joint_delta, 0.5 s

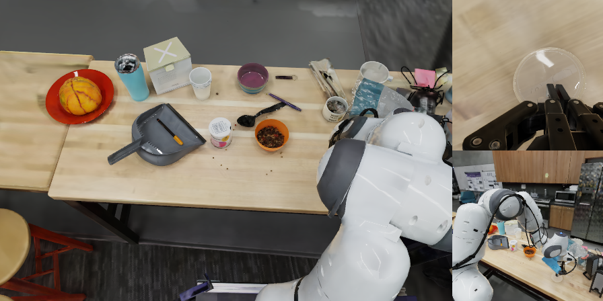R joints -14 19 -16 -134 12 154 -9, 441 -265 20, 0 -1 -100, 51 86 -1, 6. Camera 24 171 1027, 45 1 -90, -1 -100 -1

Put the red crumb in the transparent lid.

R488498511500511498491494
